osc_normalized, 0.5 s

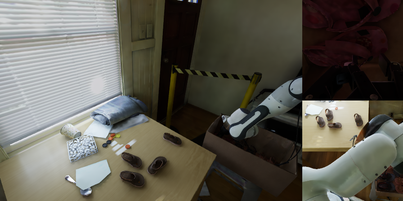R 617 -178 -85, 31 8 -95, -26 97 0, 41. Camera 176 702 754, 73 -45 -52, -51 -86 3

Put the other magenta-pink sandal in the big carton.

[-0.057, -0.014, 0.430, 0.003, 0.000, -0.007, -0.81]
